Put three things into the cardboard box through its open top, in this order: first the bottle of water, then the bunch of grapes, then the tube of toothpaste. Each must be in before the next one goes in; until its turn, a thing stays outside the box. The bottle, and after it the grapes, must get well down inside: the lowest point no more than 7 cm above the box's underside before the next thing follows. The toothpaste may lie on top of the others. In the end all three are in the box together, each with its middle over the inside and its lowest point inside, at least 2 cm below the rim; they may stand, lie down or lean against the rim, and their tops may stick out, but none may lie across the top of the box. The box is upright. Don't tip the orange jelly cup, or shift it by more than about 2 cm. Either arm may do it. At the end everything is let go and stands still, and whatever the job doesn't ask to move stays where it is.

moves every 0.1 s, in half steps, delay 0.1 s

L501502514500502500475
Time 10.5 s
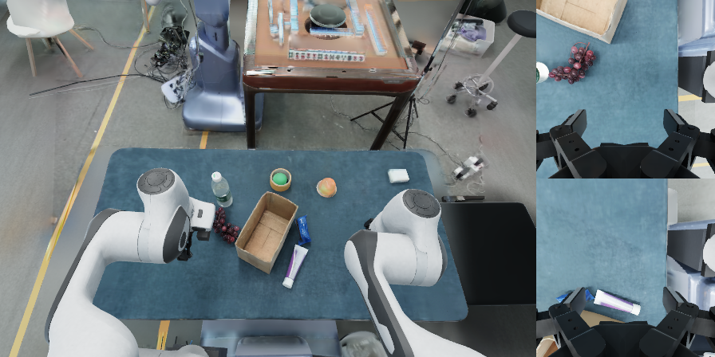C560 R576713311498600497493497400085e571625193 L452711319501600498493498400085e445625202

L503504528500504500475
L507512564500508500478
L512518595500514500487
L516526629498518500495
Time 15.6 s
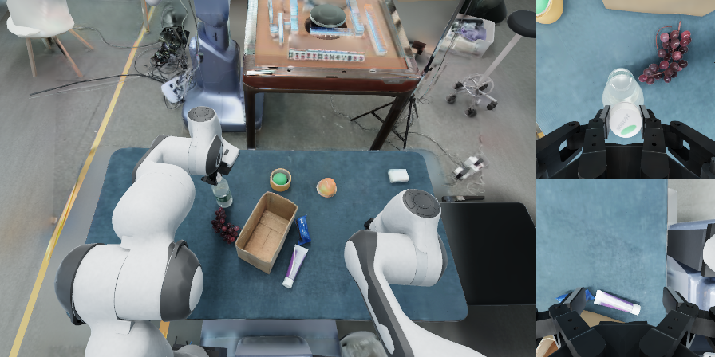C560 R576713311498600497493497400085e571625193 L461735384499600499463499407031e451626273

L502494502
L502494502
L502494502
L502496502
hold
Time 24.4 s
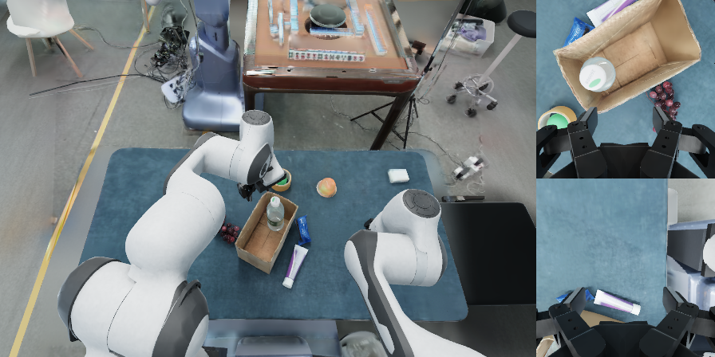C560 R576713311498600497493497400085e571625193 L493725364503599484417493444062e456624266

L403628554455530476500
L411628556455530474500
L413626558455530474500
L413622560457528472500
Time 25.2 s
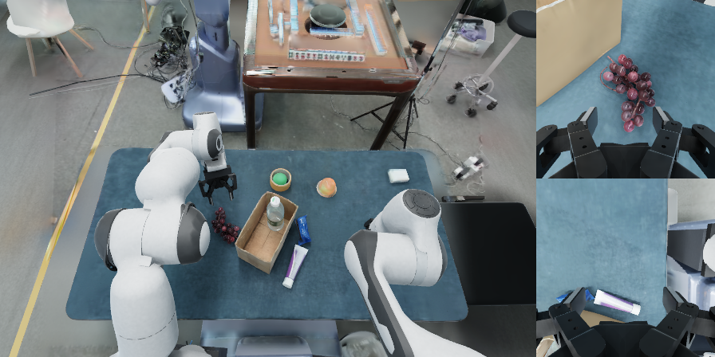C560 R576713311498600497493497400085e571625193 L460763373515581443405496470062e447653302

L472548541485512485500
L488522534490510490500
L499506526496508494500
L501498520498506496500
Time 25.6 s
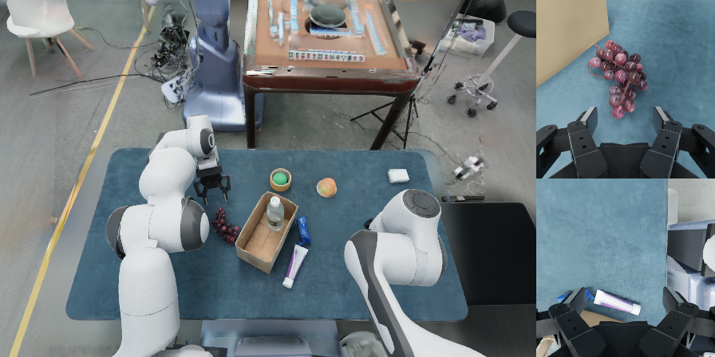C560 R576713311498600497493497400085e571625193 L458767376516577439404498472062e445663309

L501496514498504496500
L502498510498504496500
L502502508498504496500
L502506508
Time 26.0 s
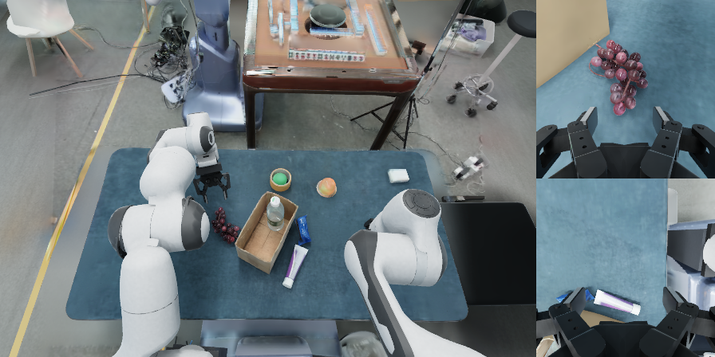C560 R576713311498600497493497400085e571625193 L458766377516577438404499474062e445665310

L502506506
L502504504
hold
hold
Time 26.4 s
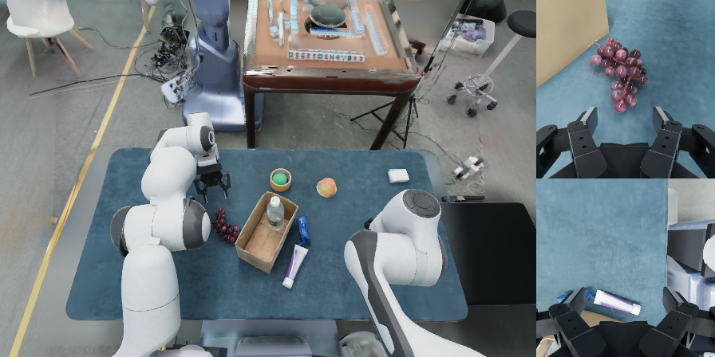C560 R576713311498600497493497400085e571625193 L458768378517576438403500474062e445666310

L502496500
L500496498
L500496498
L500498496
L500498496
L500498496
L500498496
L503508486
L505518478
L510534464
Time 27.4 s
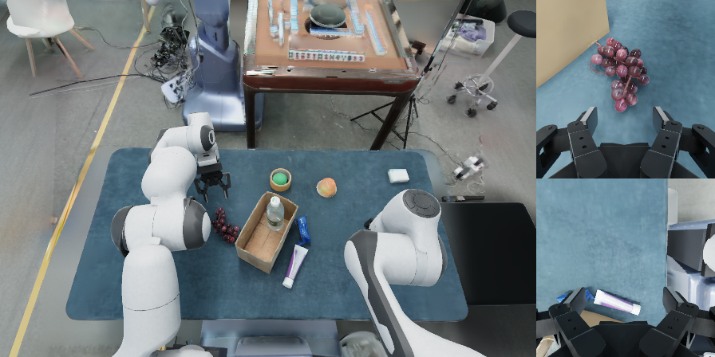C560 R576713311498600497493497400085e571625193 L458768377516576437403500474062e445667310

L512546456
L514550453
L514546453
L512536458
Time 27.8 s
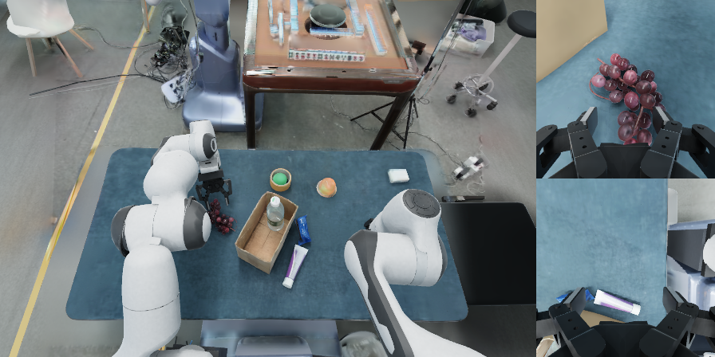C560 R576713311498600497493497400085e571625193 L459776371516575436403499474062e445665310

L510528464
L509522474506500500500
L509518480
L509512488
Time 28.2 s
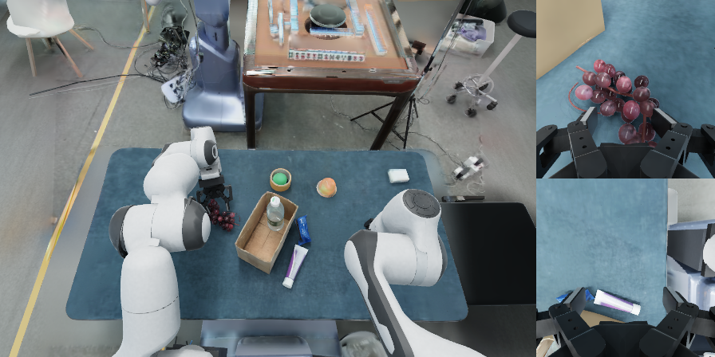C560 R576713311498600497493497400085e571625193 L460778368516575436403499474062e445664309

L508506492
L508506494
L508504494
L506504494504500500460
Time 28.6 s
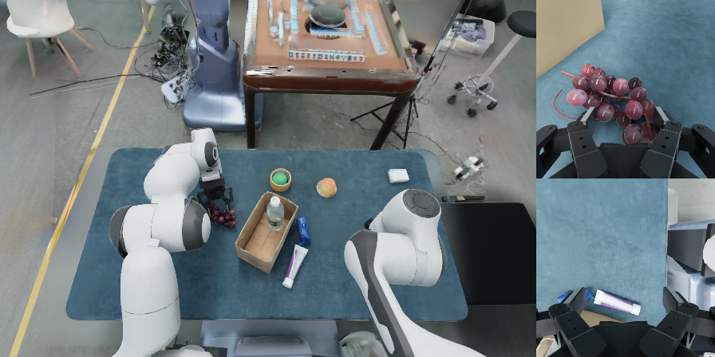C560 R576713311498600497493497400085e571625193 L460778368516576437403499475062e445663309

L504502494504500500460
L502502496502500500460
L500504498500500498460
L500504498500500498460
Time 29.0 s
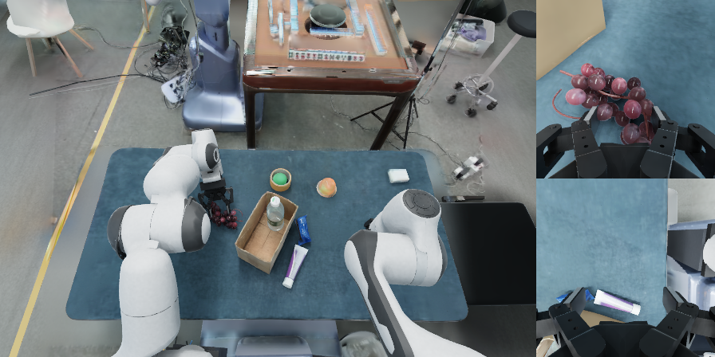C560 R576713311498600497493497400085e571625193 L461778367516577438403500475056e446661308

L498504500500500500460
L498504502
L498504502
L498504502
L498504502
L498504502
L498504502
L498504502
L498504502
L498504502
L498504502
L498504502
L498504502498498500514
L498504502498498500514
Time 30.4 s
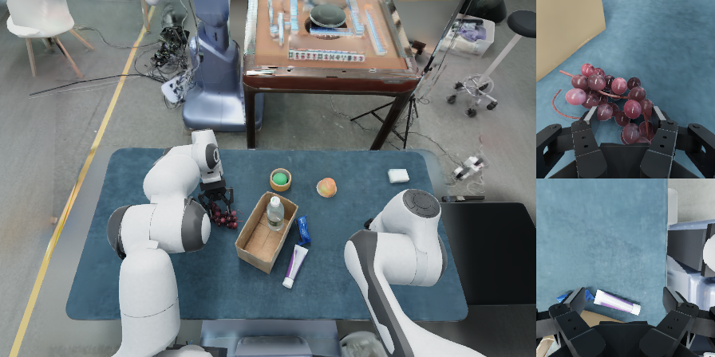C560 R576713311498600497493497400085e571625193 L461778367516577438403500475056e446661308

L498504502498498500514
L498502502500500500509
L499482514
L499462526
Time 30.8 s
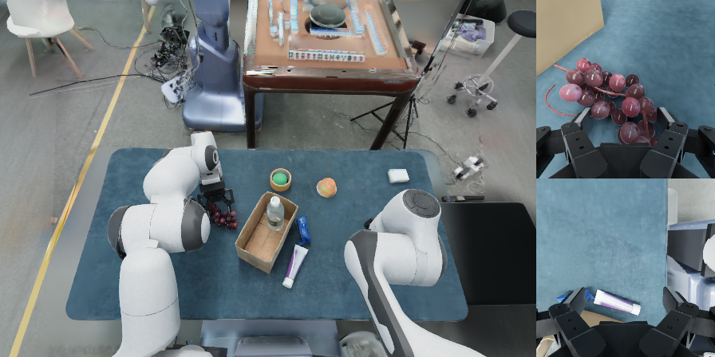C560 R576713311498600497493497400085e571625193 L460780367517577438403500474070e445662308

L492442540
L488426548
L478428549498488500492
L468436553498476502492
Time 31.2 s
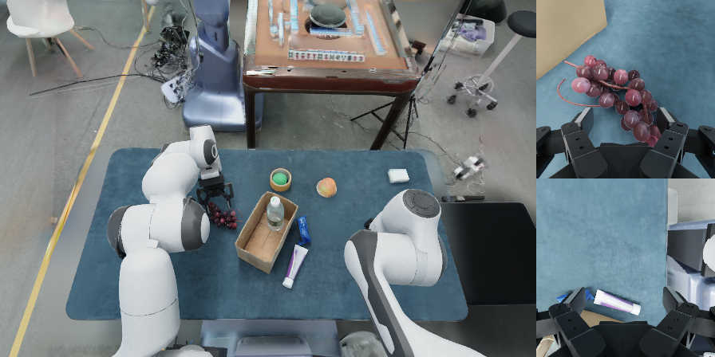C560 R576713311498600497493497400085e571625193 L459773374518578440404501472065e443662308

L458454552498454502494
L450468552496438500500
L452478544494438498500
L456482538492444498500
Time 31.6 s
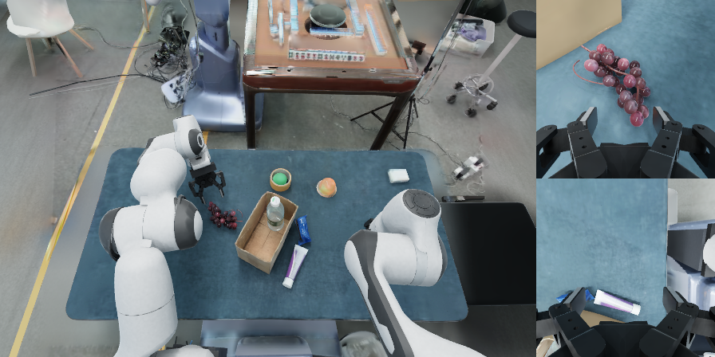C560 R576713311498600497493497400085e571625193 L450769381534578448415501447062e438663308

L475486529494460500500
L491486522494474502500
L507486516496486502500
L513486513496492502500
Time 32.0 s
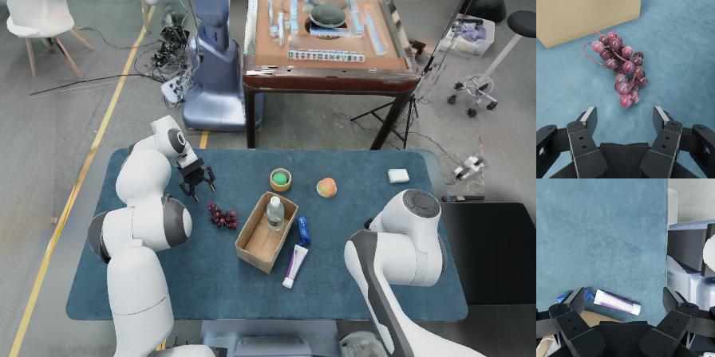C560 R576713311498600497493497400085e571625193 L447769383542577451423501436062e434665308

L512486509
L510486508
L510486506
L510486506
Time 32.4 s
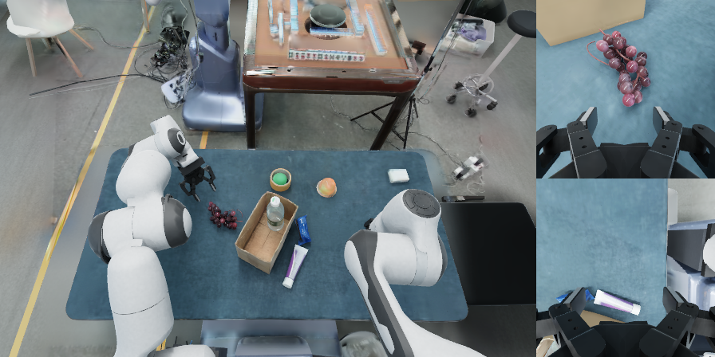C560 R576713311498600497493497400085e571625193 L447769384542577452424501435062e434665309

L508486504
L504488500
L500494498
L498498498
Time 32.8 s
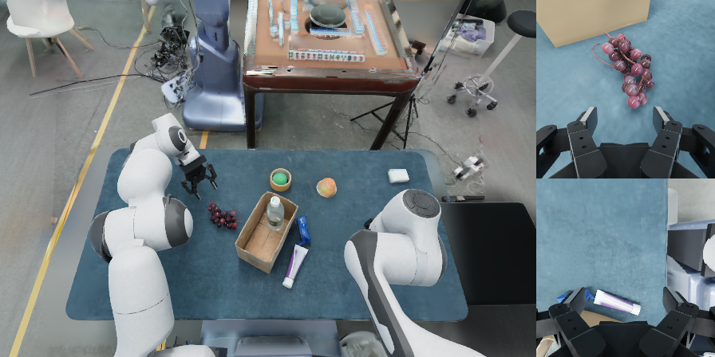C560 R576713311498600497493497400085e571625193 L449767385542577451424500434062e435665309

L496502498
L496502498
hold
hold
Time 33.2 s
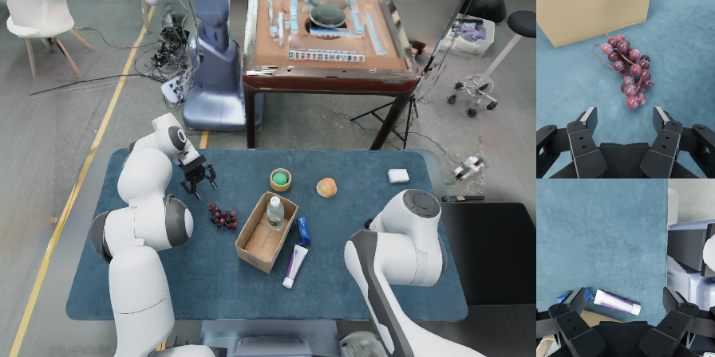C560 R576713311498600497493497400085e571625193 L448767384542576451425499434062e435665309

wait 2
L500500494508500496500
L498500490516500491500
L495504478535498482500
L492506462551498474500
L487502439565496469500
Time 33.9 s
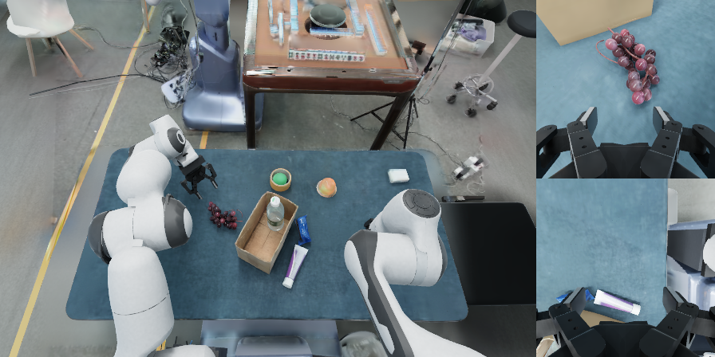C560 R576713311498600497493497400085e571625193 L448770387550579464426517434062e432659305

L488494419576496467500
L498496410567498475500
L506500406559498483500
L528516421538500494500
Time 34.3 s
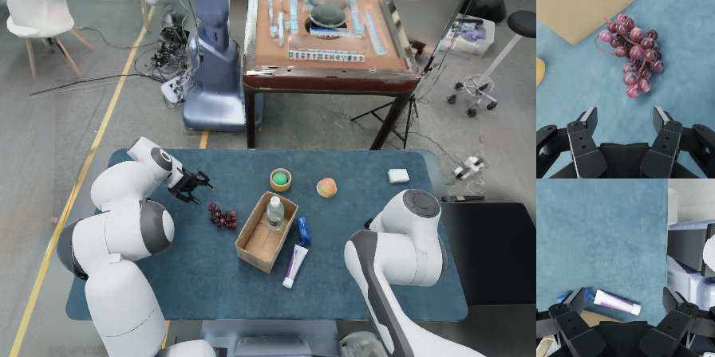C560 R576713311498600497493497400085e571625193 L446772380564577492434548442062e429649297

L543530438524502501500
L546532456514504505500
L543530470510504504500
L527518477508504504500
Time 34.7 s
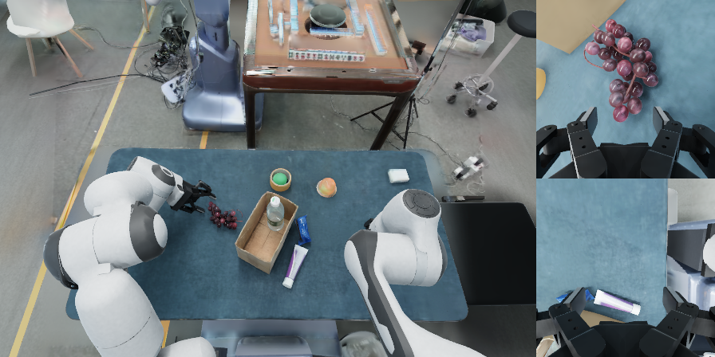C560 R576713311498600497493497400085e571625193 L452776376564577496435552444062e428645294

L515510483506504504500
L505506486506502504500
L503504488506502504500
L503504488506502504500e487490487
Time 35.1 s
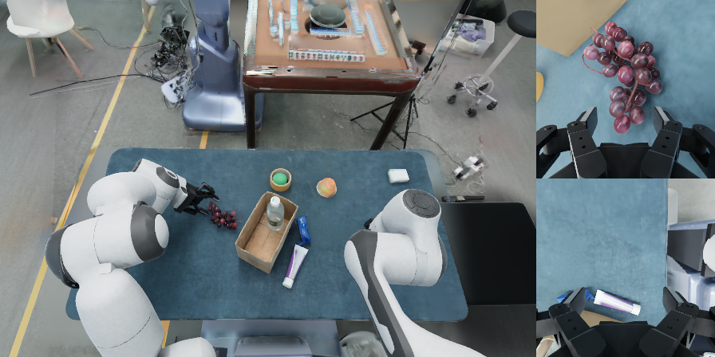C560 R576713311498600497493497400085e571625193 L452777375564577496435551444062e428645294

L503504488506502504500e485492487
L503502486506504504460
L499502484502504504460
L495498488502504504460
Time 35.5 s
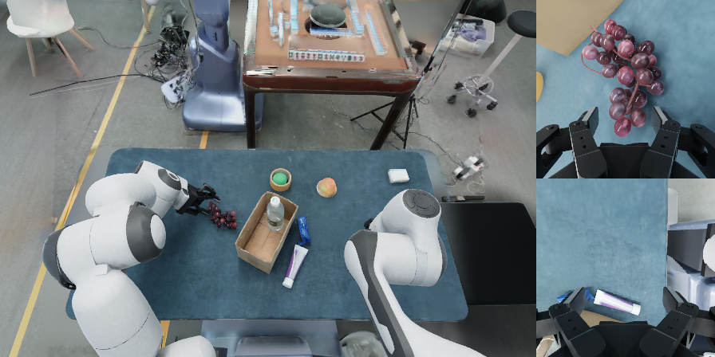C560 R576713311498600497493497400085e571625193 L453778375563577497434552446051e427645293

L496494492500502502460
L498492498500502502460
L498492500500500500467
L500496500500500500470
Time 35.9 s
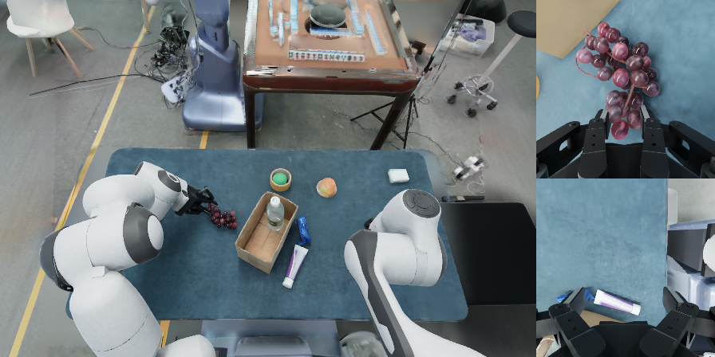C560 R576713311498600497493497400085e571625193 L453777374562578497433552447030e427644293

L502498500500500500470
L502500500498500500470
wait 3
L500480502
L500458502
L500412500496494508490
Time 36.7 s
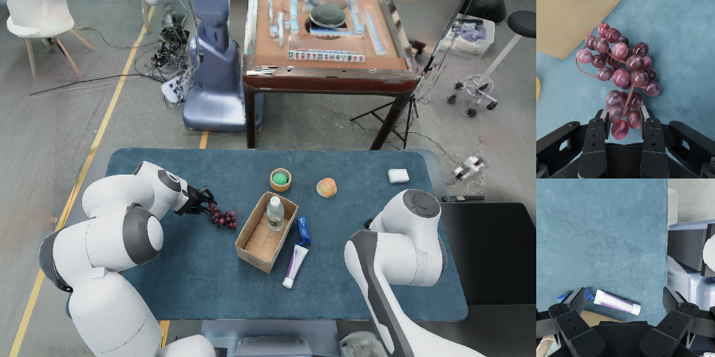C560 R576713311498600497493497400085e571625193 L453776374562578497432552448030e428642291

L500370498493492516490
L504334492488484534490
L509312484486478549490
L521306471485472559490
